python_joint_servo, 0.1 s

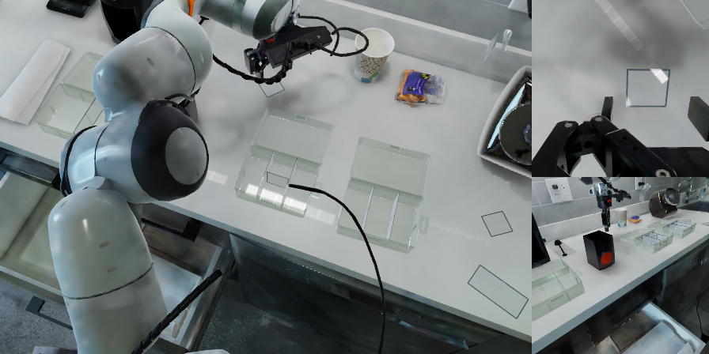R joints 22 51 -45 -74 37 112 -59, 733 -104 61, 1 0 -100, -55 84 -1, 68. Camera -1 -151 962, 45 4 -89, 9 -100 0
arm.servo_j([0.384, 0.890, -0.792, -1.298, 0.647, 1.956, -1.035])
arm.gripper.move(0.068)

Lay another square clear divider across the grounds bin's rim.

arm.servo_j([0.379, 0.920, -0.787, -1.270, 0.649, 1.939, -1.021])
